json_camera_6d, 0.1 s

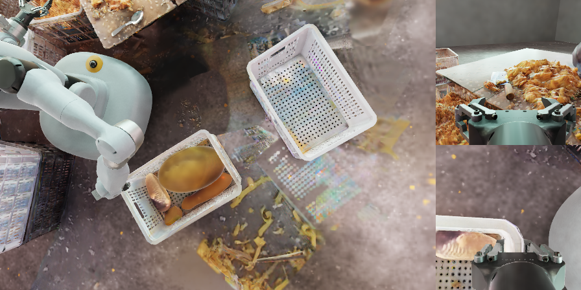R -464 180 1269, -12 7 99, -56 -83 -1, 32. L -801 -692 1145, 42 -87 25, 91 40 -15, 102. Camera 1438, -14 -3 -99
{"right": {"position": [-0.464, 0.180, 1.269], "rotation": [-0.821, 0.554, -0.138, -0.559, -0.829, -0.006], "gripper": 0.032}, "left": {"position": [-0.801, -0.692, 1.145], "rotation": [-0.029, -0.285, -0.958, 0.906, 0.397, -0.146], "gripper": 0.102}}

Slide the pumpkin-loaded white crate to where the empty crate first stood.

{"right": {"position": [-0.450, 0.210, 1.262], "rotation": [-0.812, 0.566, -0.143, -0.577, -0.815, 0.051], "gripper": 0.030}, "left": {"position": [-0.801, -0.692, 1.145], "rotation": [-0.029, -0.285, -0.958, 0.906, 0.397, -0.146], "gripper": 0.102}}
